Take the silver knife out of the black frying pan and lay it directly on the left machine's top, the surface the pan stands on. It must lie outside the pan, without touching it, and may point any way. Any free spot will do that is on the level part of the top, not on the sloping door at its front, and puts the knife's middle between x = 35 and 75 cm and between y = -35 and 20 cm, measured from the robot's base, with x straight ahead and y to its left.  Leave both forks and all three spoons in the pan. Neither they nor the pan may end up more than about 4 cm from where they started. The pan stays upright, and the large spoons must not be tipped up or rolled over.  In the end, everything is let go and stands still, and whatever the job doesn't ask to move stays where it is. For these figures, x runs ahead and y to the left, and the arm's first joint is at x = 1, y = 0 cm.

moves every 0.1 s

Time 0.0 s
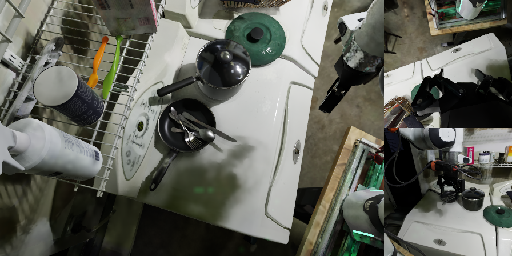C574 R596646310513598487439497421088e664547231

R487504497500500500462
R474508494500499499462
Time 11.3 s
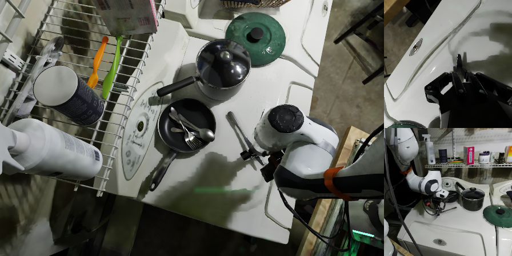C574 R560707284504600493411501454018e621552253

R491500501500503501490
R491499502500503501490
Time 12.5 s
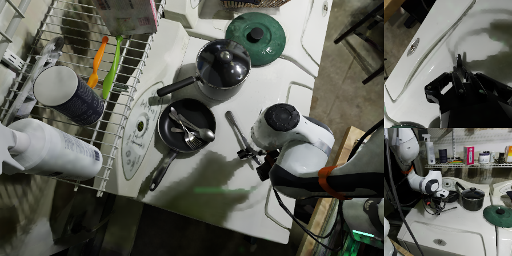C574 R558707284504600493410500457018e619552253

hold
hold
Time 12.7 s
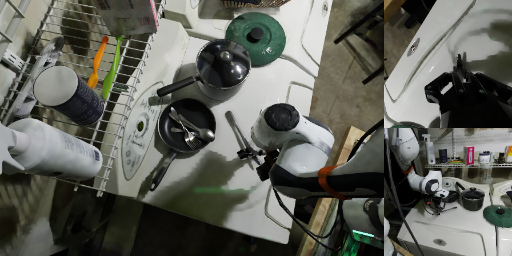C574 R558707284504600492410500457018e619552253

hold
R500502500
R500505500
R500508500
R500511500
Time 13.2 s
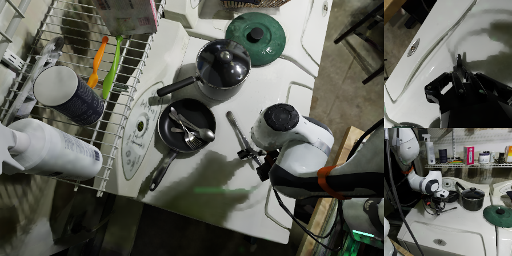C574 R558708284504600492410500457018e619553253

R499510501
R498511501
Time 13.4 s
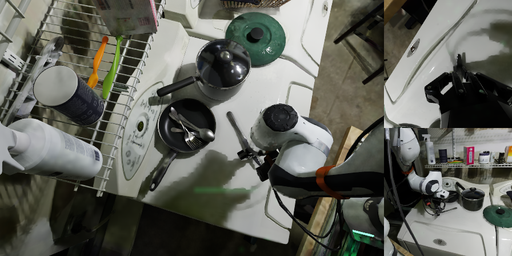C574 R559708284505600492410501457018e618553254

R498512501
R498515501
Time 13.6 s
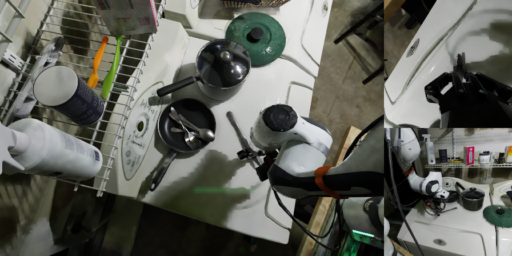C574 R559709284505600492410501457018e618553254

R498516501
R498515501
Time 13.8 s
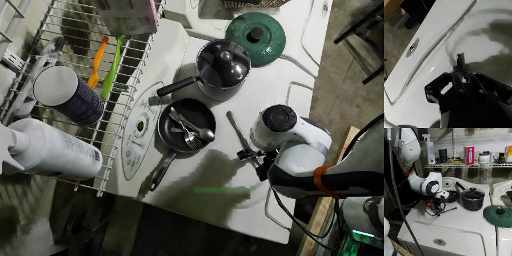C574 R559710284505600492410501457018e617554254

R500500500500500500490
hold
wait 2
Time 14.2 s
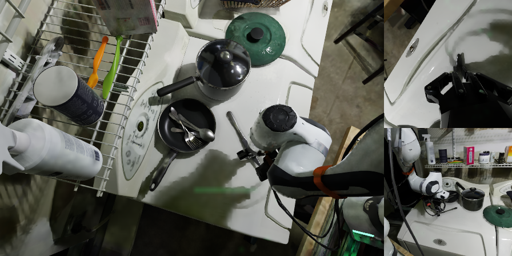C574 R559710284505600492410501457018e617554254

R500500500500500500540
R500499500500500500540
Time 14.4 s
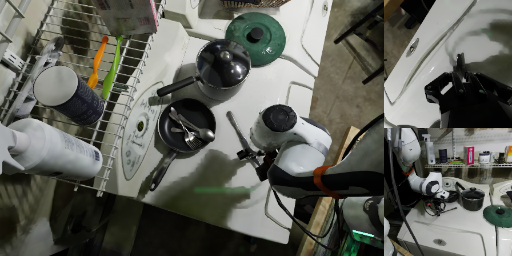C574 R559710284505600492410501457023e617554254

R500487500500500500540
R500475500500500500532
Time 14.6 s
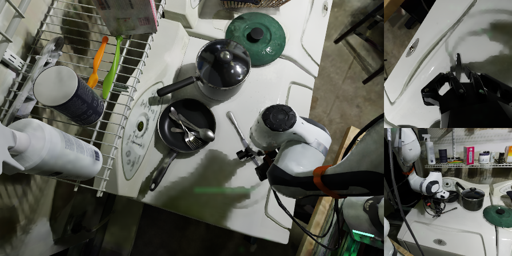C574 R558709284505600492410501457041e618553254

R501453500500500500523
R501435500500500501513
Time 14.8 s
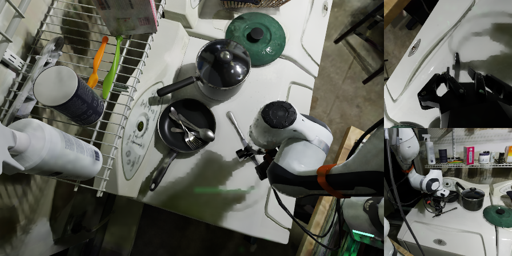C574 R558706284506599491410501457056e619552253

R503421499
R504416499
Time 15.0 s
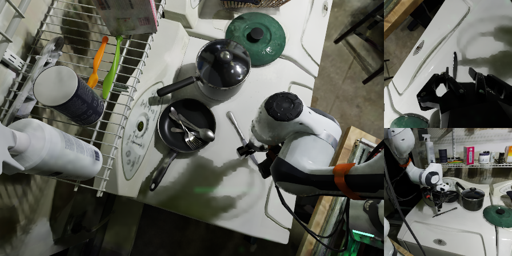C574 R557693284505599490410501457060e629549248

R506438499
R507462500
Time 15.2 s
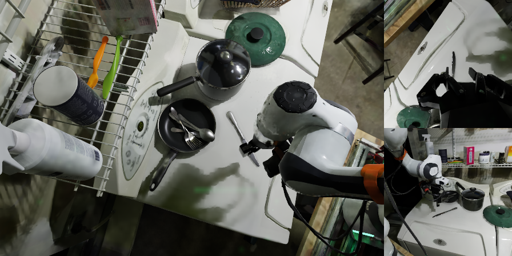C574 R557685284504599490410500457060e635547245

R508485500
R508499500
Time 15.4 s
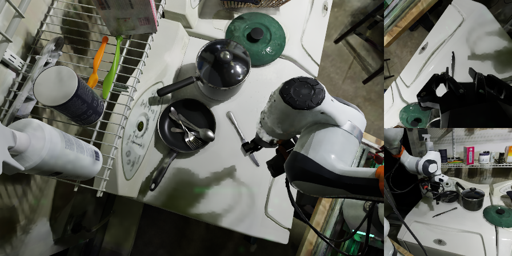C574 R557680284503599490410499457060e639546243

R508505501
R507504501
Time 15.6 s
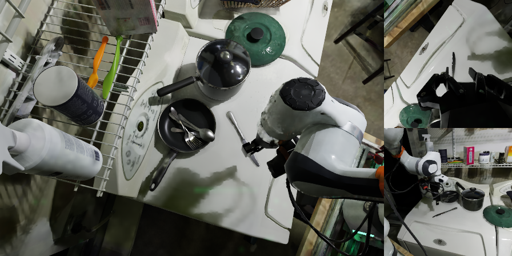C574 R558680283504599490410499457060e639546243

R505503502
R502501503
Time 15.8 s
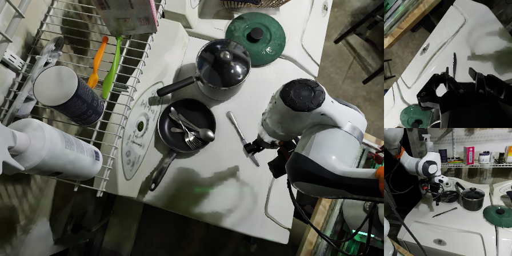C574 R559681283505599490410500457060e639546243

R500500502
R498499502
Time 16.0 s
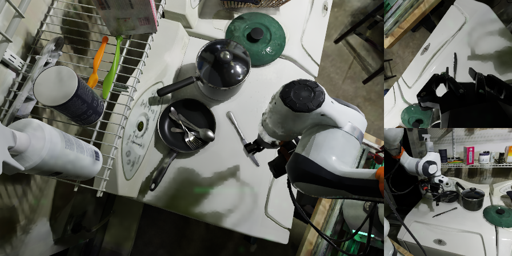C574 R559681284505599491410501457060e639546243

R498499501
hold
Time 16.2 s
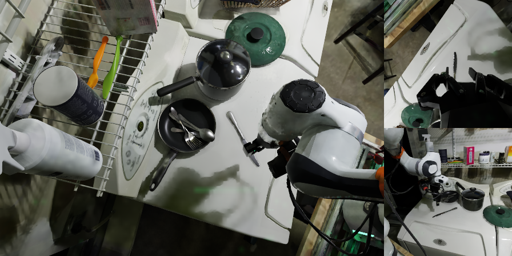C574 R559681284505600491410501457060e639546243

hold
hold
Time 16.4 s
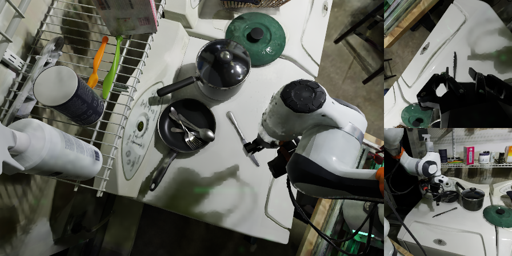C574 R558681284504600491410500457060e639546243

hold
hold
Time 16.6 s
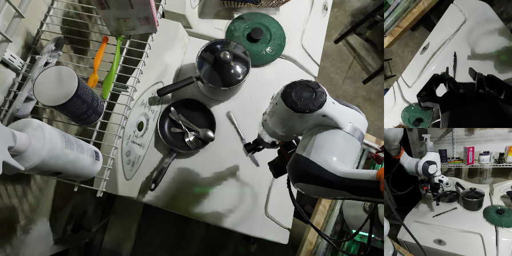C574 R558681284504600491410500457060e640546243

hold
hold
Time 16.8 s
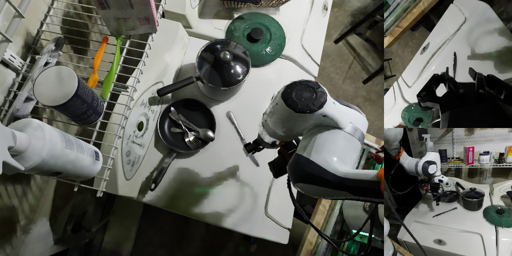C574 R559681284504600492410500457060e640546243

hold
hold
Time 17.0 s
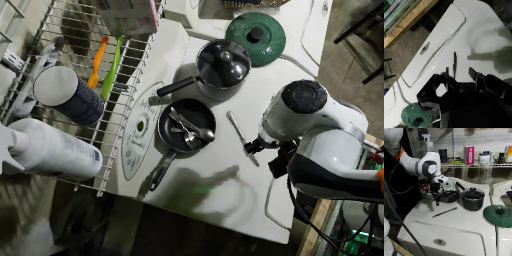C574 R559681284504600492410500457060e640546243

hold
hold
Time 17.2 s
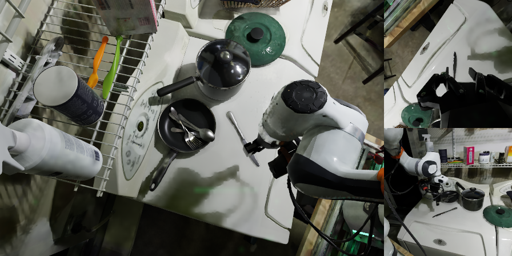C574 R559681284504600492410500457060e640546243

hold
hold
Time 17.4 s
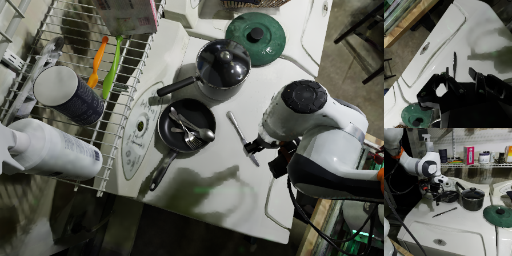C574 R559681284504600492410500457060e640546243

hold
hold
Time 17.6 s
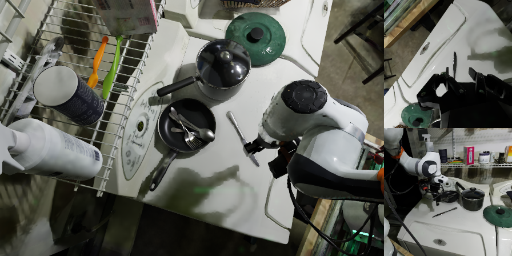C574 R559681284504600492410500457060e640546243

done
